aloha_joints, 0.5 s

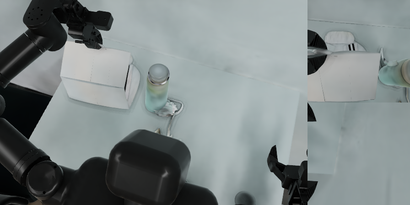R joints 24 -8 -48 -161 -26 61 37, 369 -347 957, 94 22 -25, 23 -97 2, 94. L joints 80 113 98 -99 9 31 -83, 532 338 997, 26 -21 -94, -96 -2 -26, 9. Camera -218 -100 2011, 49 16 -86, 30 -95 0
[1.397, 1.968, 1.719, -1.720, 0.160, 0.540, -1.445, 0.10, 0.413, -0.137, -0.842, -2.802, -0.447, 1.069, 0.645, 1.00]

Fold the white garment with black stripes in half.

[1.433, 2.032, 1.701, -1.617, 0.146, 0.480, -1.397, 0.00, 0.413, -0.137, -0.842, -2.802, -0.447, 1.069, 0.645, 1.00]
